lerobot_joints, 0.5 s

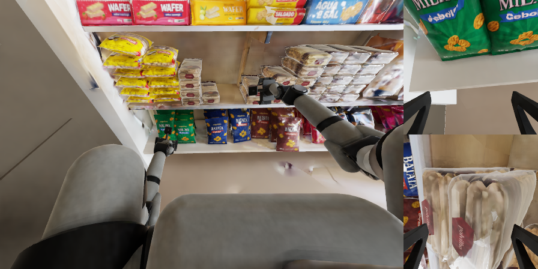R joints -34 40 -18 -89 -40 7 -43, 727 -277 78, 80 10 -59, 59 7 80, 90. L joints 5 16 0 -96 0 40 0, 590 290 -206, 73 15 -66, -2 -97 -24, 89. Torso joints 478. Base. Camera 63 59 415, 70 0 -72, 0 -100 0
{"right_j1.pos": -33.6, "right_j2.pos": 40.1, "right_j3.pos": -18.4, "right_j4.pos": -89.4, "right_j5.pos": -39.7, "right_j6.pos": 6.7, "right_j7.pos": -43.3, "right_grip.pos": 100, "left_j1.pos": 4.9, "left_j2.pos": 15.6, "left_j3.pos": -0.2, "left_j4.pos": -96.5, "left_j5.pos": -0.5, "left_j6.pos": 40.2, "left_j7.pos": 0.2, "left_grip.pos": 99, "t1.pos": 477.8, "forward.pos": 0.0, "left.pos": 0.0, "turn_left.pos": 0.0}

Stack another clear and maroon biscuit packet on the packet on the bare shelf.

{"right_j1.pos": -30.4, "right_j2.pos": 45.0, "right_j3.pos": -18.7, "right_j4.pos": -97.5, "right_j5.pos": -37.7, "right_j6.pos": 9.8, "right_j7.pos": -43.4, "right_grip.pos": 99, "left_j1.pos": 4.9, "left_j2.pos": 15.6, "left_j3.pos": -0.2, "left_j4.pos": -96.5, "left_j5.pos": -0.5, "left_j6.pos": 40.2, "left_j7.pos": 0.2, "left_grip.pos": 99, "t1.pos": 477.8, "forward.pos": 0.0, "left.pos": 0.0, "turn_left.pos": 0.0}
